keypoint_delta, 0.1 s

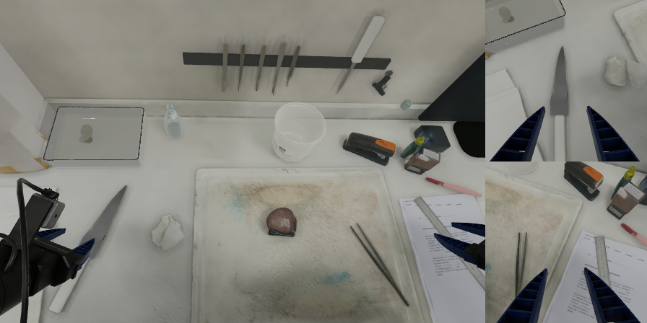R 488 598 155, -30 81 50, 89 5 45, 51. L -269 596 127, 17 84 52, 95 0 -30, 57. Camera 722, 7 89 45, 100 -8 0

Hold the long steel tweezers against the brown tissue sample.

R445520484513511489488511478 L491524491480516477502516469
